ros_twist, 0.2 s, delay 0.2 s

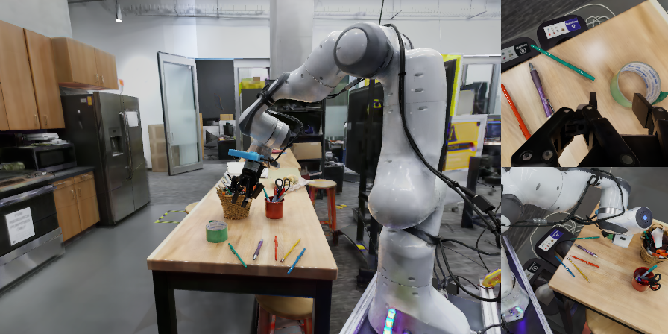R 516 -4 137, 6 55 -83, 100 0 7, 43. Camera -63 636 440, 62 -76 -19, -78 -63 -1

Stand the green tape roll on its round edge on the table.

twist: {linear: {x: 0.017, y: 0.027, z: -0.033}, angular: {x: 0.12, y: 0.06, z: -0.22}}
gripper: {position: 0.042}
